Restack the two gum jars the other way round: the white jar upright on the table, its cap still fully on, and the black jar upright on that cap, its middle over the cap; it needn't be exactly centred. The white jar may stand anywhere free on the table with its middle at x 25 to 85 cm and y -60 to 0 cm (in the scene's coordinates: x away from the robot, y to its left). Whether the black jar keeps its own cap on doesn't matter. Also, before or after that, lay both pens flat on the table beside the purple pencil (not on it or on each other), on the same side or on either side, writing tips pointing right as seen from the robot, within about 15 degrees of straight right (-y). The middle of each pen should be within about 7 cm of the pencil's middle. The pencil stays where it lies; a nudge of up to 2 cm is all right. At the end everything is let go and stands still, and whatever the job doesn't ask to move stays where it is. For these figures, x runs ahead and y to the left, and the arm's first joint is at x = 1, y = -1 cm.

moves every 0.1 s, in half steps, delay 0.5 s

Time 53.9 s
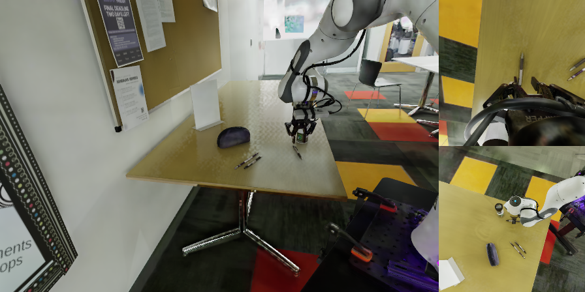C528 R584632495500600501400500496044e592496401

hold
hold
hold
hold
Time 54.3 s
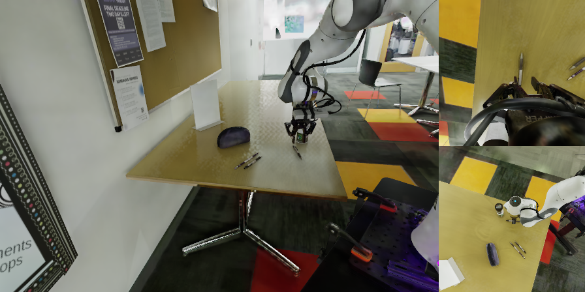C528 R583633495500600501400500497044e593496401

hold
hold
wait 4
R502528498
R502556498
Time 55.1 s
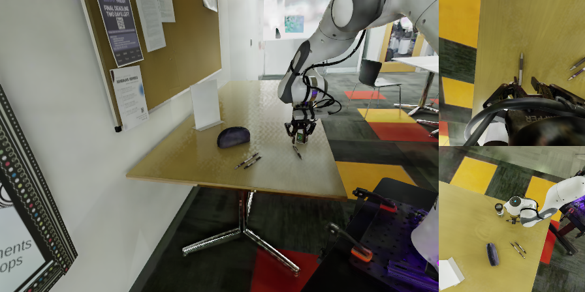C528 R583633495500600500400500497044e592497401

R502572498
R500576502
R495558506
R493538507
R493518509501502506500
R493506509501502506500
R493500507501504506500
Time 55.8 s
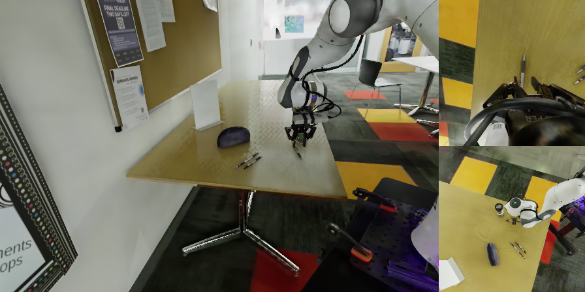C528 R584639494502600500400502496044e592500402

R493500505501502506500
R492502501499502506500
R492502501499502506500
R494502501499502506460
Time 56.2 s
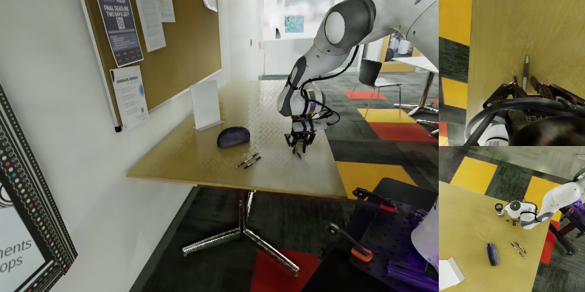C528 R585646494503600500400503496044e591505404

R496502502500502504460
R498502500500500502460
R498502500500498500469
R498502500500498500480
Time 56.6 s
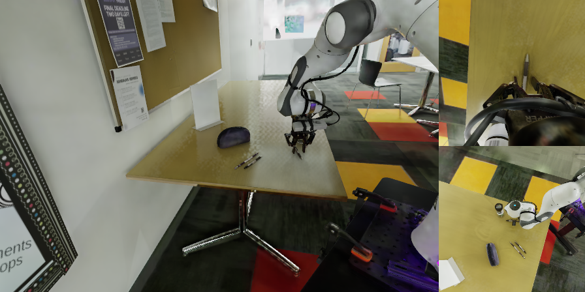C528 R584646495502600500400502496044e591505405

R498500500500498500490
R500500498500498500491
R500500498500498500491
R500484498500498500491
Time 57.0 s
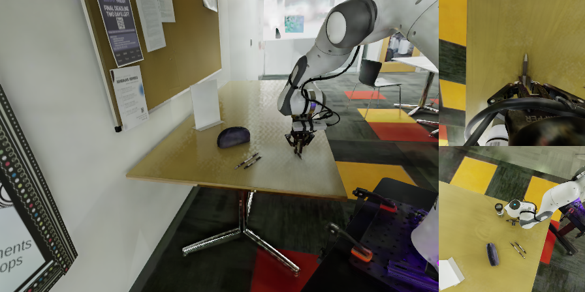C528 R584646495500600500400500498015e592505405

R500468498
R492436497
R486406495
R489414491
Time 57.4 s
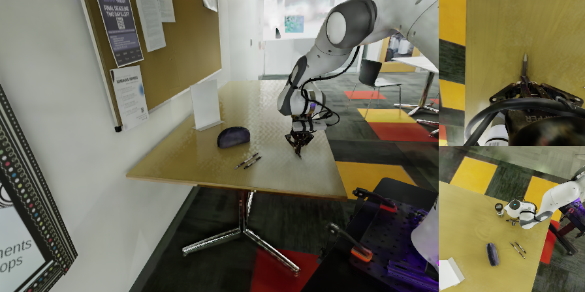C528 R584646495500600500400500497009e592506405

R496434479
R505460472494502495491
R513480469494502495491
R513486469495502493491
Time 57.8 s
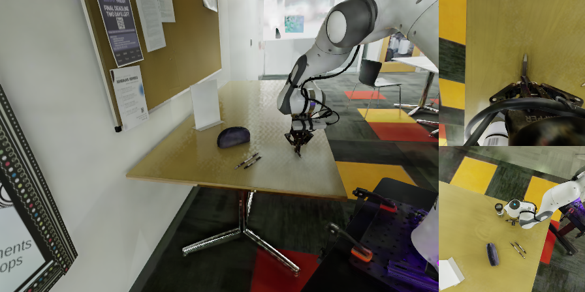C528 R583644497499600501400499497009e592505405

R513486471495502493491
R510482477496502496491
R506482484
R503486490
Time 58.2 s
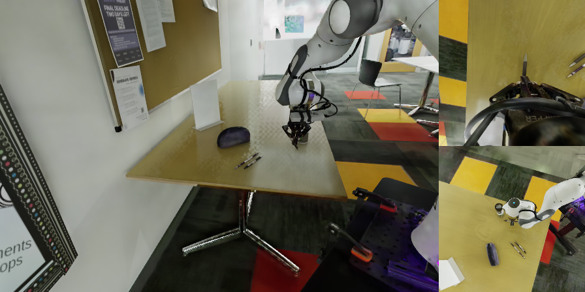C528 R580636499497600502400497496009e592500403

R502494496
hold
R502506502
R500506504
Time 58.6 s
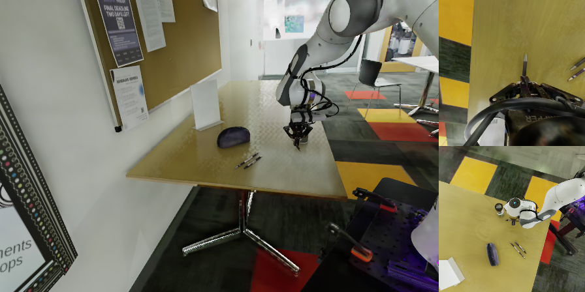C528 R581635496499600501400499496009e592499402

R499506506
R499504506
R499504506
R499504506
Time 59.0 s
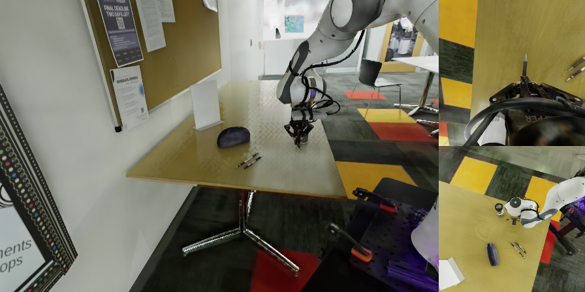C528 R582633494500600500400500497009e592497401

R499504506
R499504506
R499504506
R499504506
R499504506
R499504506
R499504506
R499502506
R500502504
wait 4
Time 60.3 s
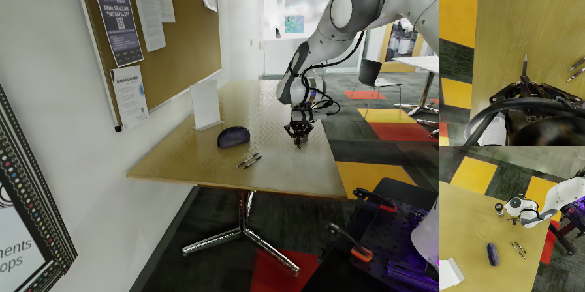C528 R582634495500600500400500497009e592497401

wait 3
R474500499500474500491
R450500497500448500491
R420500494500420500491
R406502492498404502491
R400502494498396502491
R402502494498392502491
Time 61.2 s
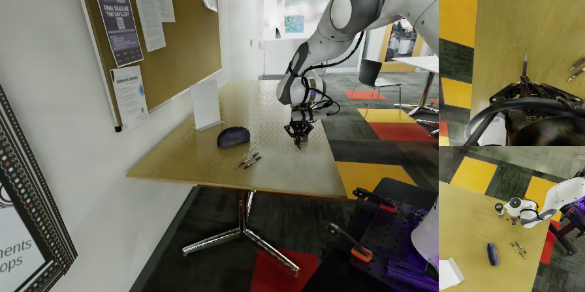C528 R582634495500600500400500496009e592497401

R406502492498390500491
R406502492496388500491
R406502490494388499491
R405502490494388497491
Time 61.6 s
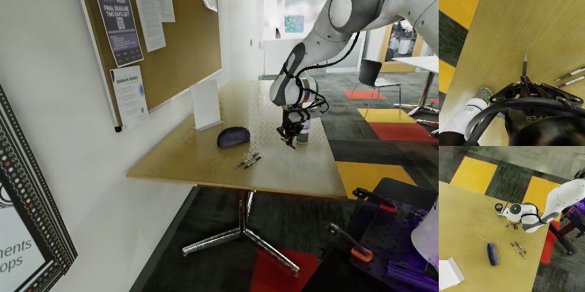C528 R572634494500600501406501467009e591498401

R404504492496388498491
R404504492496388498491
R404506492494388499491
R404506492494388499491
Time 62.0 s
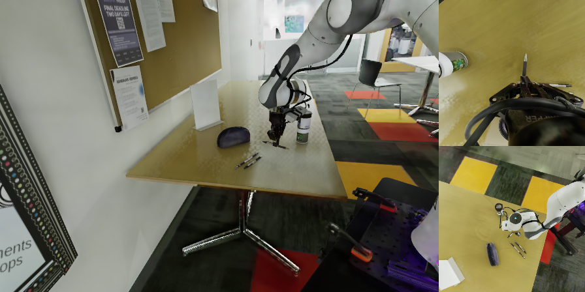C528 R555634493500600502442502419009e589500402

R404506494494388499491
R402506496496388498491
R408524495496396498491
R416542495496406498491
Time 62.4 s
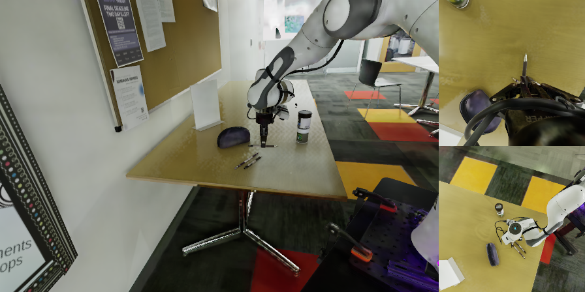C528 R540634492500600502494502400009e587504403

R442560496496434498491
R464570498496458498491
R480562498496476498491
R488548499496486498491
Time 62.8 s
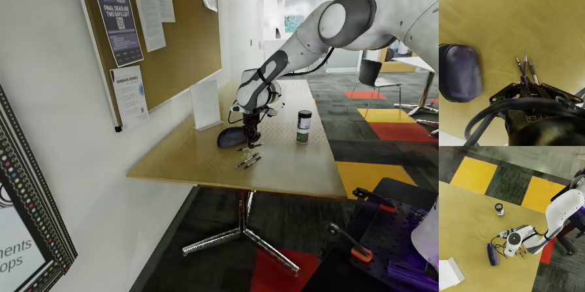C528 R525634491499600501547501412009e585511404

R488526499498490498491
R486510497498492498491
R487500493498492498491
R489500491496492498491
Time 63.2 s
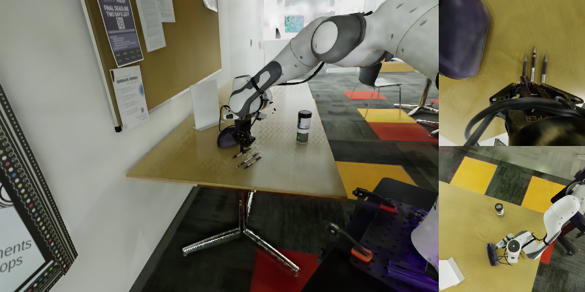C528 R518641491499600501571501430009e582520405

R489500489496492498491
R491502487496492498491
R491502489496494498491
R493500491
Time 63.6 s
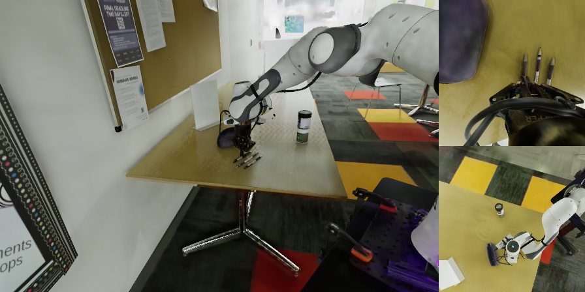C528 R517646492499600501572501431009e581525406

R496500496
hold
hold
hold
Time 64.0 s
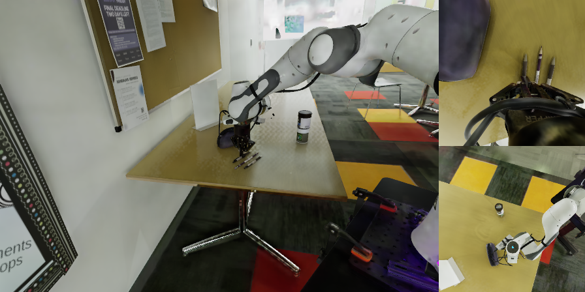C528 R517646491500600500574500433009e581526405

hold
R502500500500500502516
R502498500500500502516
R502498500500500502516
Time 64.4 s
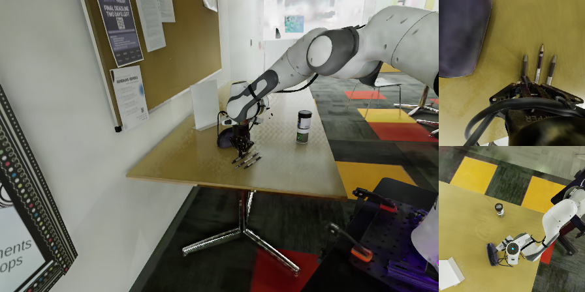C528 R516646490501600500575499434009e580526405

R502498500500500502507
R500476500
R498452498
R498416498
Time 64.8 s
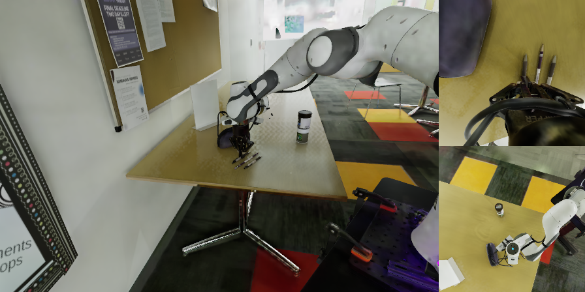C528 R516646490501600500575499434014e580527405

R501386494
R505368486
R510360479
R513368473496500498540
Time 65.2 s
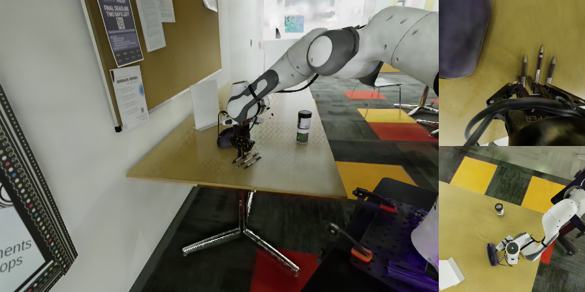C528 R516645491500600500575500434025e580526405

R515380471496500498540
R515420469496500498540
R515456471496500498540
R515484473496500498540
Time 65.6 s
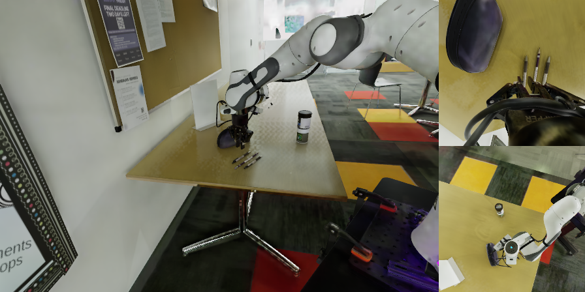C528 R514632494499600501575502434025e581519404

R513498475496500498533
R510498479496500498524
R508494481496500498514
R506490484498500500505
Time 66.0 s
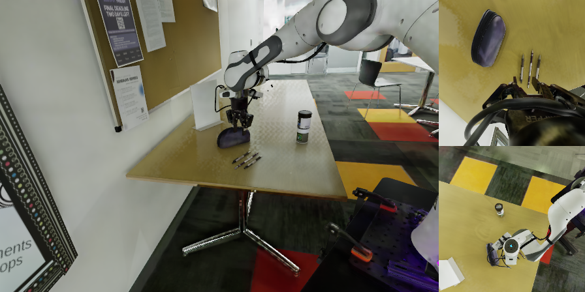C528 R514616494499600502575502434047e583509402

R505490488
R505492492
R502496498
hold
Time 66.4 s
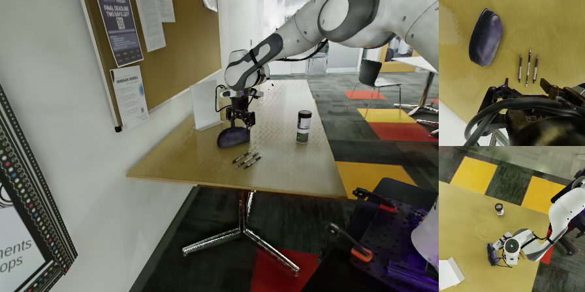C528 R515615492500600500575501434088e583507402

R498504502
R498504504
R496504504
R495502506
